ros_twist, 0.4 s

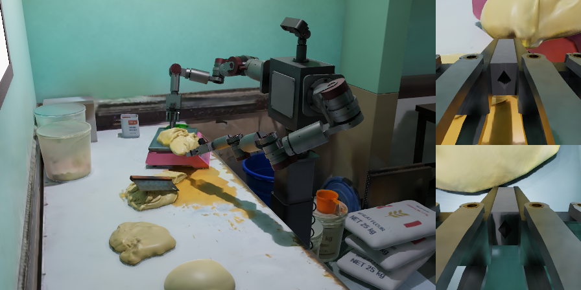R 377 -600 144, 19 38 -91, 89 -46 0, 0. L 379 -259 128, 36 -81 -46, -91 -41 -1, 0. Camera 943 1674 907, -32 -88 -34, -94 35 0

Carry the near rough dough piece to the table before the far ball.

right_twist: {linear: {x: -0.002, y: 0.029, z: -0.006}, angular: {x: 0.00, y: 0.00, z: 0.00}}
right_gripper: {position: 0.000}
left_twist: {linear: {x: 0.006, y: -0.013, z: -0.015}, angular: {x: 0.00, y: 0.00, z: 0.00}}
left_gripper: {position: 0.000}
